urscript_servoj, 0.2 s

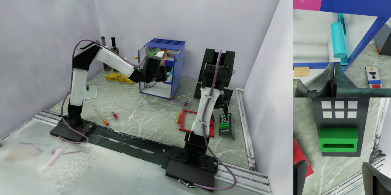R joints -2 99 61 -51 33 0, 255 -406 70, -1 -54 -84, -5 -84 54, 58. L joints -57 110 72 24 -43 -24, 388 -74 189, 96 -20 -19, -15 -96 24, 0. Camera -447 -266 627, 77 29 -58, 35 -94 0
servoj([-0.0356, 1.7333, 1.0657, -0.8930, 0.5715, 0.0062]) # right
rq_move(84) # right
servoj([-0.9868, 1.9217, 1.2493, 0.4160, -0.7444, -0.4168]) # left
rq_move(255) # left

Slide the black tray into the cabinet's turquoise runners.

servoj([-0.0379, 1.7359, 1.0620, -0.9155, 0.5771, -0.0044]) # right
servoj([-0.9877, 1.9087, 1.2429, 0.4308, -0.7413, -0.4222]) # left
